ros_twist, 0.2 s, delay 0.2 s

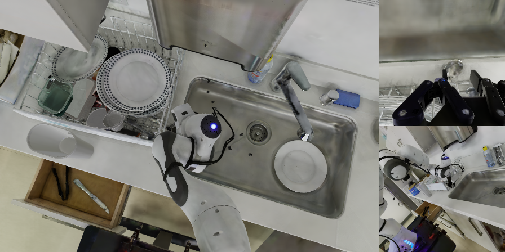R 635 75 21, 0 41 -91, -100 7 3, 46. Camera 465 -50 1077, 20 6 -98, 28 -96 0

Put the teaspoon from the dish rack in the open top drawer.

twist: {linear: {x: 0.001, y: -0.002, z: -0.003}, angular: {x: 0.00, y: 0.00, z: 0.00}}
gripper: {position: 0.046}
